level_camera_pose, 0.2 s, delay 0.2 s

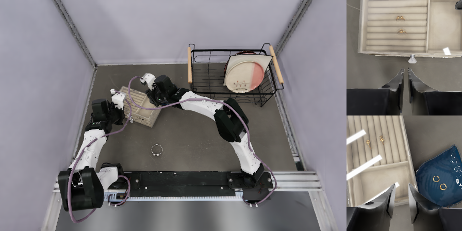R -138 823 553, -69 55 47, 56 0 83, 26. L -280 824 461, 24 62 75, 94 6 -35, 9. Camera 946, -3 88 48, 100 3 0
R466706388431555547556500583026 L430706365524562575594506465009

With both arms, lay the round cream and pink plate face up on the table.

R473695389435561545554495584026 L429710355527571565592500462008
